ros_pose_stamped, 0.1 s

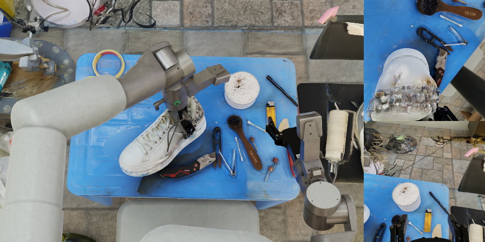R 373 -232 209, 83 12 -55, 15 -99 0, 70. L 361 14 115, -34 -13 -93, -75 -57 35, 12. Camera 104 20 1281, 24 0 -97, 0 -100 0
right_pose: {position: {x: 0.3733, y: -0.2318, z: 0.2087}, orientation: {x: -0.877, y: -0.066, z: -0.474, w: 0.033}}
right_gripper: {position: 0.0702}
left_pose: {position: {x: 0.3613, y: 0.0144, z: 0.1153}, orientation: {x: 0.876, y: -0.445, z: -0.123, w: 0.137}}
left_gripper: {position: 0.0124}

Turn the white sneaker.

left_pose: {position: {x: 0.3743, y: 0.0209, z: 0.1148}, orientation: {x: 0.922, y: -0.339, z: -0.107, w: 0.154}}
left_gripper: {position: 0.0000}
